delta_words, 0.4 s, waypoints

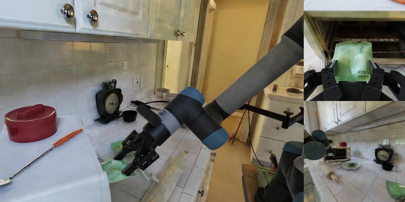R -63 335 445, -69 61 -38, -48 0 88, 58. Camera 469, 2 31 95, 100 -6 0

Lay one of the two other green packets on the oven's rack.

R left 59 down 20 near 33 tipaway 0 close 40
